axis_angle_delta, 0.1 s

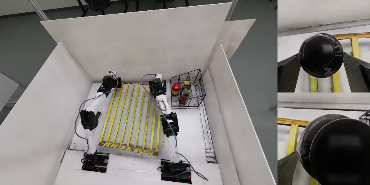R 610 -176 119, 79 2 -61, 4 -100 2, 88. L 646 206 148, 85 -11 -51, -13 -99 0, 78. Camera -12 -196 1064, 51 17 -84, 9 -99 -14

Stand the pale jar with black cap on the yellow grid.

right position: 1.7 -1.1 2.7; rotation: 0.14 -0.93 -0.35 5.9; gripper: 8.8
left position: -0.2 0.0 -0.4; rotation: 0.09 1.00 -0.03 1.3; gripper: 7.8
